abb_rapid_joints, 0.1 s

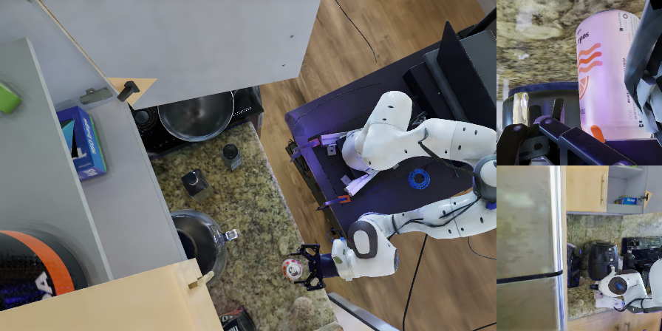R joints -46 -60 101 -153 -13 176 101, 441 261 24, 80 -28 -53, 35 94 3, 88. Camera 540 116 1469, -8 -17 -98, -90 44 0
MoveAbsJ [-46.2,-59.8,101.0,-153.1,-13.1,176.0,100.5], vmax, fine, tool0;
g_MoveTo 87.6;

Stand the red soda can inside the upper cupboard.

MoveAbsJ [-48.0,-59.9,101.7,-151.9,-14.0,176.2,99.1], vmax, fine, tool0;
g_MoveTo 87.5;
